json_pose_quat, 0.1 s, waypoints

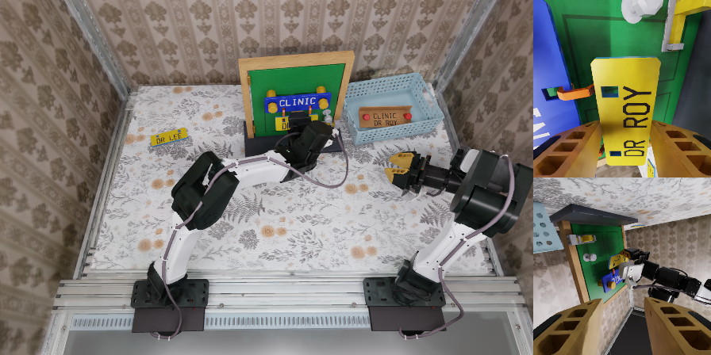R 309 -295 144, 45 88 -18, -88 47 12, 38. L 452 -41 154, 94 6 -34, -34 -3 -94, 45. Camera -181 22 950, 49 3 -87, 0 -100 -3
{"right": {"position": [0.309, -0.295, 0.144], "rotation": [0.526, -0.362, 0.676, 0.367], "gripper": 0.038}, "left": {"position": [0.452, -0.041, 0.154], "rotation": [0.418, -0.601, 0.558, -0.392], "gripper": 0.045}}

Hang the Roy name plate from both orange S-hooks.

{"right": {"position": [0.309, -0.294, 0.143], "rotation": [0.525, -0.358, 0.678, 0.368]}, "left": {"position": [0.456, -0.041, 0.145], "rotation": [0.419, -0.599, 0.563, -0.386], "gripper": 0.000}}
